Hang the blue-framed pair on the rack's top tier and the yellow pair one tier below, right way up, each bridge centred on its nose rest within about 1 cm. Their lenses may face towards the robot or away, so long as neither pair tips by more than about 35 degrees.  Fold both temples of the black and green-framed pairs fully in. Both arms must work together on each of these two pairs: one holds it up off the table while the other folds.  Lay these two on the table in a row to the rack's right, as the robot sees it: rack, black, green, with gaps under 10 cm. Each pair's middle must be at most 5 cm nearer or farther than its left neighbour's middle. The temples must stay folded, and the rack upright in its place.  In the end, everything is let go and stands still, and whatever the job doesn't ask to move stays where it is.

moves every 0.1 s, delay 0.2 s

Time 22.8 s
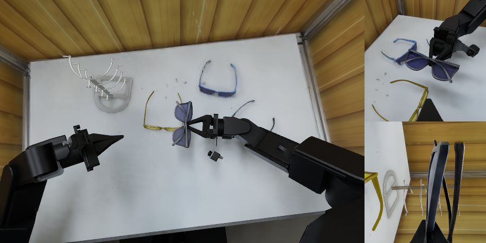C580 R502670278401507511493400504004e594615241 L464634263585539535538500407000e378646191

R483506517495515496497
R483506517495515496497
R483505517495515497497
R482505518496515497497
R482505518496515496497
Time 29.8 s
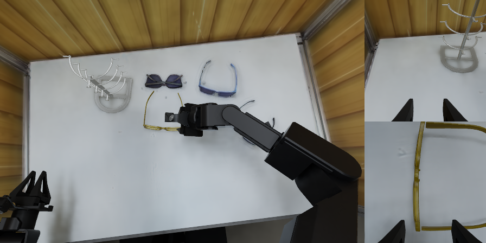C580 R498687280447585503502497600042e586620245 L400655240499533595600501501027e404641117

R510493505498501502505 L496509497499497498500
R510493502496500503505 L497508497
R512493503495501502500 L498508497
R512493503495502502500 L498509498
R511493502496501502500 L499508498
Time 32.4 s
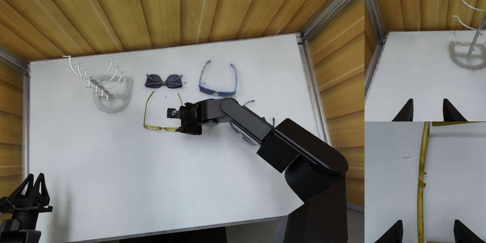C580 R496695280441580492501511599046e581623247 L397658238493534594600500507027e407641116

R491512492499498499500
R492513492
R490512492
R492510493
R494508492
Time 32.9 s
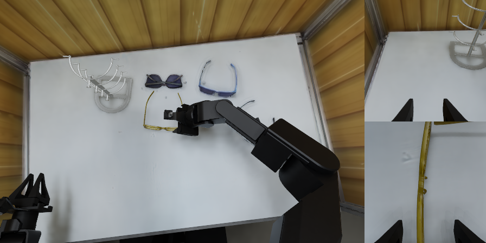C580 R493698280442581491500511599046e578625248 L397658238493534594600500507027e407641116

R496507492
R496506492
R496506493
R496506493
R496504494
R497502496
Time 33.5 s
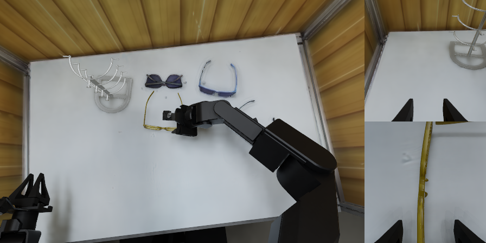C580 R492700279442581491500511599046e577626248 L397658238493534594600500507027e407641116

hold
hold
hold
R499500499500500500460
R499500500501500501460
R499499500501500501468
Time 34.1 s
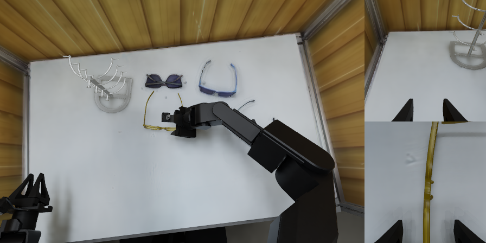C580 R492701278442581490499512599039e577626248 L397658238493534594600500507027e407641116

R500499499500500500489
hold
hold
hold
R500491500
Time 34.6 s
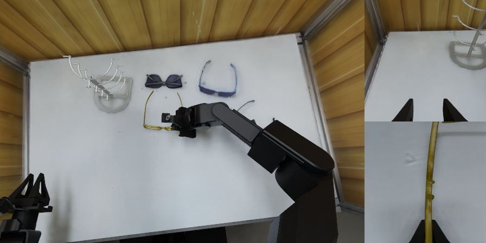C580 R491701278442581491499511599005e577626248 L397658238493534594600500507027e407641116

R500484500
R499470501
R503459504
R496452503504500501496
R487450499505500502496
R471455483504498503496
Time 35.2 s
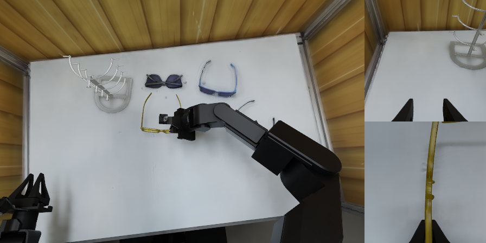C580 R491692275443581488500514599005e579625247 L397658238493534594600500507027e407641116

R464460476505497503496
R463465475505497504496
R463469476504497505496e486514499
R467474476503497504496e485516499
R479484485502498503496
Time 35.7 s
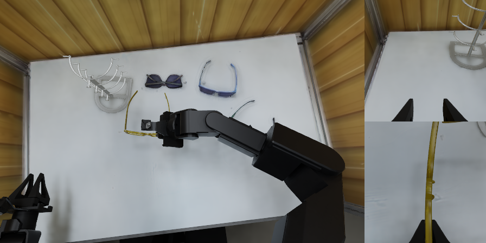C580 R479675268442581494500507600005e580624248 L397658238493534594600500507027e407641116

R479483487503498502496
R477482489504500501496
R467476481504498503496
R475482484502497503496
R475486490502498502496
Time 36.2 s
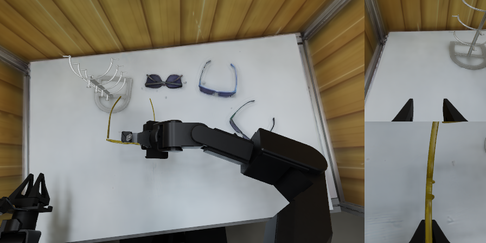C580 R468667260441581496499504600005e573629248 L397658238493534594600500507027e407641116

R472489497
R465486496503498502496
R464488501502497502496
R474495514
R478500519e476500508
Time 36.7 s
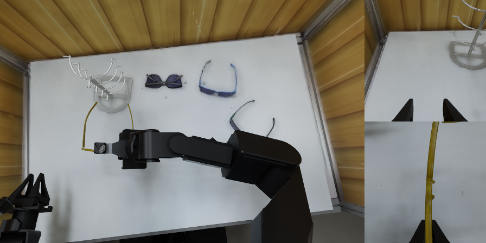C580 R453660254438579495496502600005e561633251 L397658238493534594600500507027e407641116

R482501515e480501505
R487500511
R491500512
R492499513
R490498513
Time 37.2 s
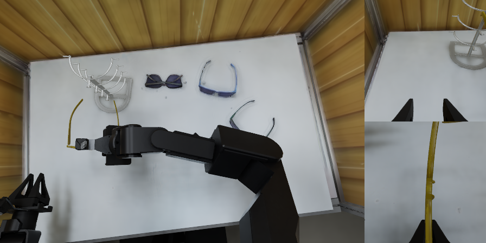C580 R444660257439579495495503600005e551634254 L397658238493534594600500507027e407641116

R490497512
R492498512
R493499512
R492498512
R495499510
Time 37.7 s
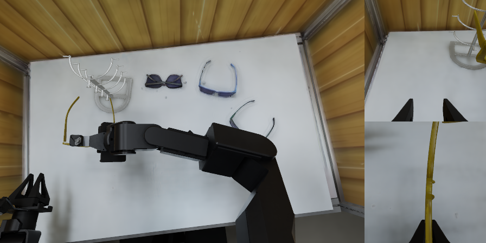C580 R441660259439579495496503600005e548633255 L397658238493534594600500507027e407641116

R497498508
R499499507
R499499507
R499499507
R499499507
R499499505
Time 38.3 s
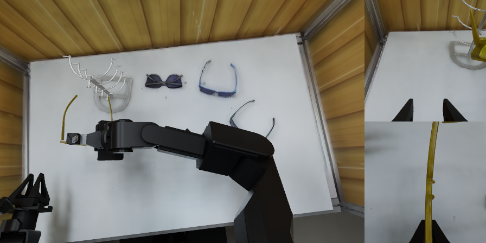C580 R439660260439579495496503600005e546633256 L397658238493534594600500507027e407641116

R499499503
hold
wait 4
R500499507
R501499513
R501497526501502500496
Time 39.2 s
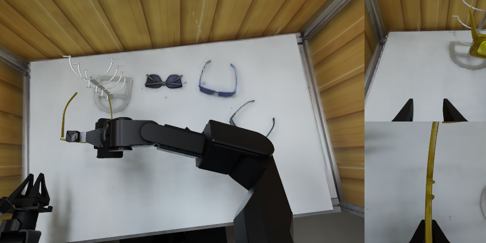C580 R439660262439579497496501600005e546632257 L397658238493534594600500507027e407641116

R502496534
R502496540
R502497542
R502498532
R502498531499503499496
